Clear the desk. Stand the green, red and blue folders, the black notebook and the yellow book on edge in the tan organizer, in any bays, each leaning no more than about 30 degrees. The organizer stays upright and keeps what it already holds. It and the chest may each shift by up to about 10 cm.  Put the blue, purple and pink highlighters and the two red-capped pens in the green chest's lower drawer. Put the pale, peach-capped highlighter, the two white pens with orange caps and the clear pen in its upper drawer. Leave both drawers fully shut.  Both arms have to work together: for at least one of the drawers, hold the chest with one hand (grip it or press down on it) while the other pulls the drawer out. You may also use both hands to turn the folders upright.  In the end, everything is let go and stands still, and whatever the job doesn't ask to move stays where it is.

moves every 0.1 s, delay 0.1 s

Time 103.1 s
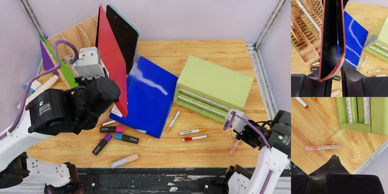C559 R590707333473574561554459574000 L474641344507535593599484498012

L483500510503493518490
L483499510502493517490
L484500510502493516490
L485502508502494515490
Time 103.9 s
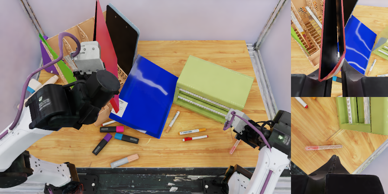C559 R590707333473574561554459574000 L471639346502534594600492501012

L490505504501495511490
L491505504501495511490
L493503503501496508490
L494501502501497505490
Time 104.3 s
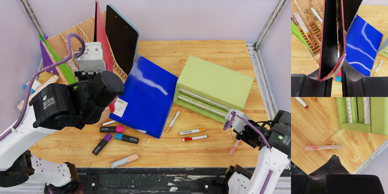C559 R590707333473574561554459574000 L470640347498534594600499503012

L496499501
L497499500
hold
hold
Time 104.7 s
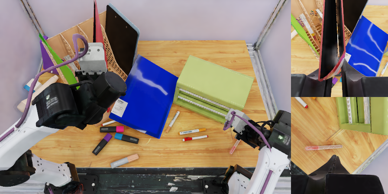C559 R590707333473574561554459574000 L468640347494533594600503505012

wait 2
L496510510499496499490
L491520520498491500490
L492521519498491500490
L496515526499489499490
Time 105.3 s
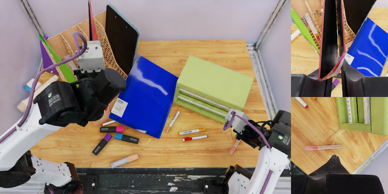C559 R590707333473574561554459574000 L465643351486533593599504513012

L501504532502487496490
L504502531503489495490
L502501535505486496490
L500499535508484495490
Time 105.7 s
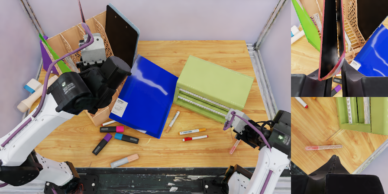C559 R590707333473574561554459574000 L462646359473534590596507526012

L494500539510480496490
L492504541512478497490
L493508536511480498490
L492507532511483498490
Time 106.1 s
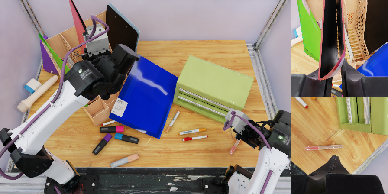C559 R590707333473574561554459574000 L460648371457529585590506544012

L492507526509486499490
L491508522508489499490
L494513515506492499490
L497519510504495499490
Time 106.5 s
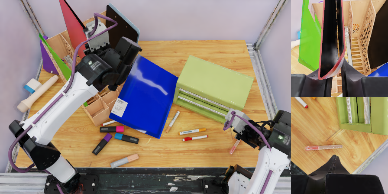C559 R590707333473574561554459574000 L457650378445523580583503556012

L500519507502497500490
L501518504
L500513503503499498490
L500512501503499498490
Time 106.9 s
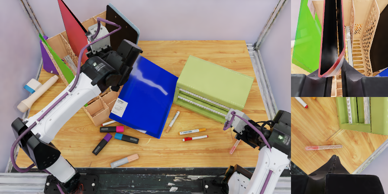C559 R590707333473574561554459574000 L456656380443522579581503558012

L499510500503499498490
L498506498503499498490
L497506498503499498490
L497504497503499498490
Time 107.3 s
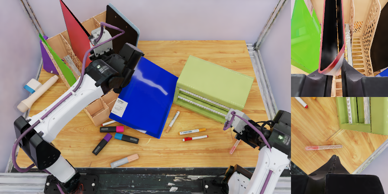C559 R590707333473574561554459574000 L457660381443522579581504558012

L496501497503499498490
L496498496503499497490
L496497496503499497490
L496497496503499498490
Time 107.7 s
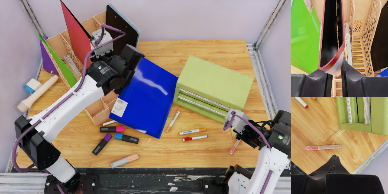C559 R590707333473574561554459574000 L457662382443522579581504558012

L496497496503500498490
L496497496503500498490
L498498498
hold
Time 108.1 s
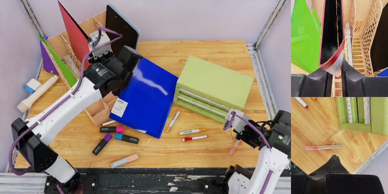C559 R590707333473574561554459574000 L456661380443521579581501558012

L501501501
L501503501
L501504501
L501503501
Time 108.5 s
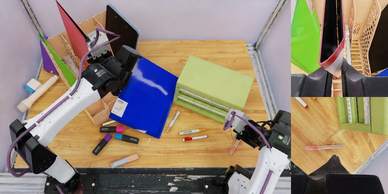C559 R590707333473574561554459574000 L456660380443521579581499559012

L501503501
L501502501
L501502501
L501502501
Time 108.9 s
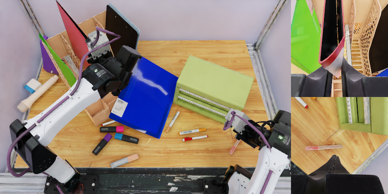C559 R590707333473574561554459574000 L456660380443521579581499559012

L501502501
L501502501
L501502501
L501502501
L501502501
L501502501
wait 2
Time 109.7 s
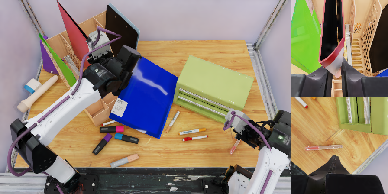C559 R590707333473574561554459574000 L456661381443521579581500558012

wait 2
L498509502
L497519504
L494528506499500499490
L493526507
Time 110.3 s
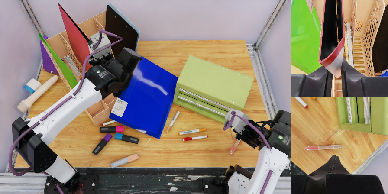C559 R590707333473574561554459574000 L455666381442521578581504559012

L493521510499501493490
L495519511498502490490
L496512509498502490490
L499515507498503491490
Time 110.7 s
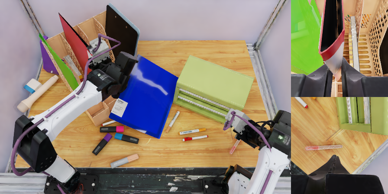C559 R590707333473574561554459574000 L452674384440524576579505561012

L502518504497503492490
L504518504498503493490
L504513503499503493490
L505511503499503494490
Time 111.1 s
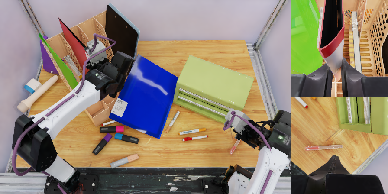C559 R590707333473574561554459574000 L450679385441529576580504561012

L505511503499503494490
L505510504500503494490
L505511504500502494490
L504512504499502494490
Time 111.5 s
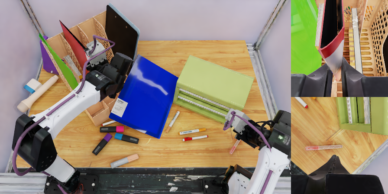C559 R590707333473574561554459574000 L450682386442530576580504560012

L504510504499502494490
L504509504499502494490
L504509504499502495490
L504508504499502495490
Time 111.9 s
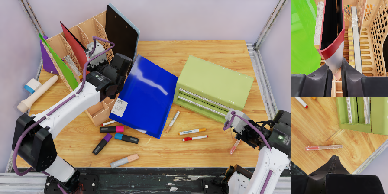C559 R590707333473574561554459574000 L450683386442531576580503560012

L504508503499502495490
L504507503499502495490
L503507503499502495490
L503507503499502496490
L503505502499502497490
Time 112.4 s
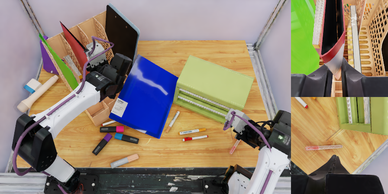C559 R590707333473574561554459574000 L450683386443532576580501560012

L503503502
L502500501
hold
hold
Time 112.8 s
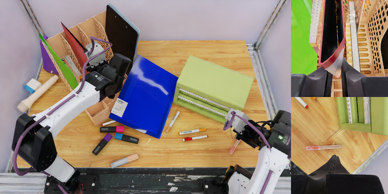C559 R590707333473574561554459574000 L450685387445534576581500559012

L500498500
L500498500
L500498500
L500498500501499501524
L500498500501499501524
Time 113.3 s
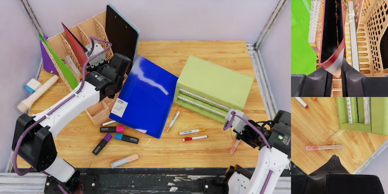C559 R590707333473574561554459574000 L451685387446535576581499558012

L500498499500499501522
L498500498
L498500497
L499501497
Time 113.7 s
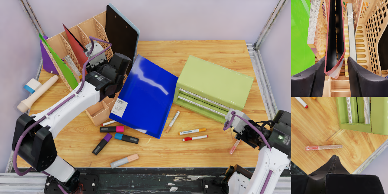C559 R590707333473574561554459574000 L451684387445534577581498559035

L499500497
L509498486495501498500
L518495475491501494500
L521495471491501492500
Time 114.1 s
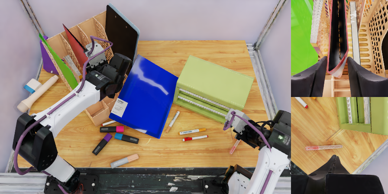C559 R590707333473574561554459574000 L451684386444535575580500559035

L521502468489504497508
L516513466486506502508
L512519470487510510518
L511519476489514514513
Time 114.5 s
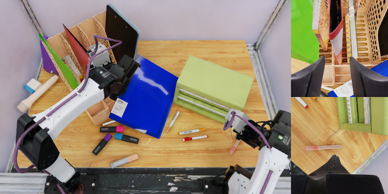C559 R590707333473574561554459574000 L457682379447541574582503557044

L508519480491516518521
L503517482493517521513
L503507485496518520515
L504502487499518520507
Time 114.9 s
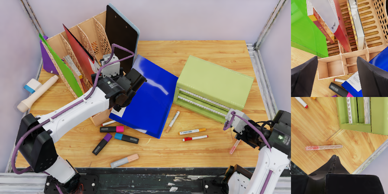C559 R590707333473574561554459574000 L460690372451541577587524542067

L505501489499518520505
L506503489499518521500
L506505490499518521500
L506505489499518521500
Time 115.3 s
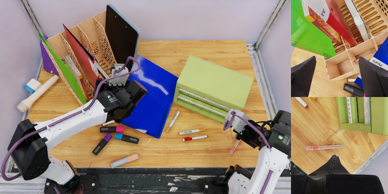C559 R590707333473574561554459574000 L461692369457536583587541527072

L506504489499518521500
L507503490499518520500
L507504490499518520500
L507505489499518520500
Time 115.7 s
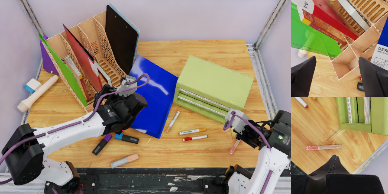C559 R590707333473574561554459574000 L462697364466531589578563508072

L508505489499518520500
L508505489499519520500
L508505489499519520500
L508506488498519520500
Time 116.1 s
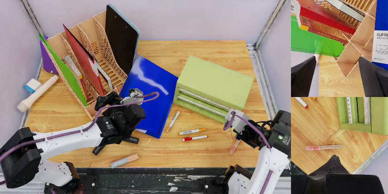C559 R590707333473574561554459574000 L463700360475528593562578493072

L510506488498519520500
L511507488497520519500
L511510488496520519500
L511511488496521519500
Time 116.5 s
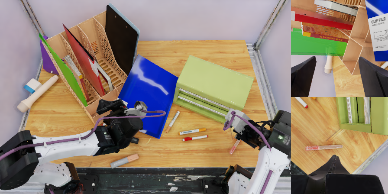C559 R590707333473574561554459574000 L464702357484526595541589482072

L512512488495521519500
L513514487495522519500
L513514487495522519500
L513514487495522519500
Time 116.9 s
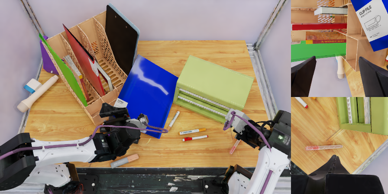C559 R590707333473574561554459574000 L466706353493528596518595473072

L512517488495521518500
L512519489495520517500
L511526492495516512500
L510529495496513508500
